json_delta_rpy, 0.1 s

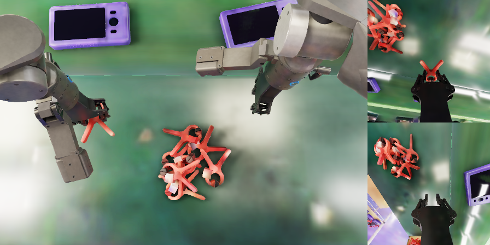R 446 -147 112, -6 3 -100, 99 -14 -6, 28. L 409 189 104, -8 -5 -100, -22 98 -3, 33. Camera 301 -3 696, 17 1 -99, 0 -100 -1

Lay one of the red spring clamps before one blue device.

{"right": {"position": {"x": -4.1, "y": 13.4, "z": -2.2}, "rotation": {"roll": 0.5, "pitch": 0.5, "yaw": -0.6}}, "left": {"position": {"x": 3.0, "y": 14.8, "z": -3.3}, "rotation": {"roll": 0.2, "pitch": -0.5, "yaw": -1.2}, "grip": 0.25}}
